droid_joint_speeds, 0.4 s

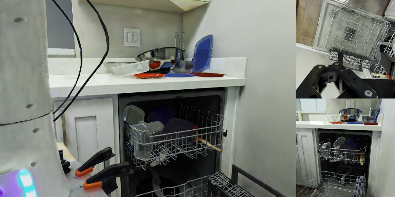R joints -4 -34 -11 -138 -3 107 -15, 371 -106 231, 4 3 -100, -5 100 3, 65. Camera 2 -328 93, 59 78 -20, 80 -60 0

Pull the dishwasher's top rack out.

[0.09, 0.24, 0.06, -0.10, 0.15, 0.34, 0.15, 0.46]
